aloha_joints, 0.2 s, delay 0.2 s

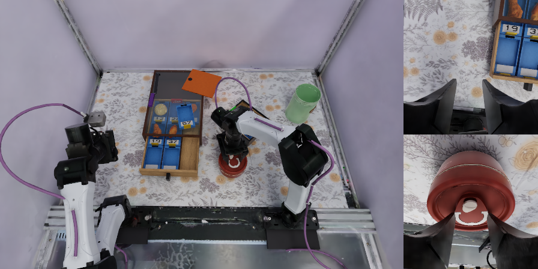R joints 39 105 75 -60 1 26, 220 -104 73, 1 -1 -100, 25 -97 1, 47. L joints 11 40 53 -59 5 4, 184 335 220, 71 6 -71, 9 -100 1, 39. Camera -174 -3 966, 49 3 -87, 1 -100 -2
[0.195, 0.696, 0.930, -1.030, 0.094, 0.068, 0.44, 0.689, 1.837, 1.304, -1.046, 0.011, 0.445, 0.55]

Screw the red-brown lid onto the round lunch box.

[0.195, 0.696, 0.930, -1.030, 0.094, 0.068, 0.44, 0.658, 1.825, 1.271, -1.043, 0.012, 0.853, 0.03]
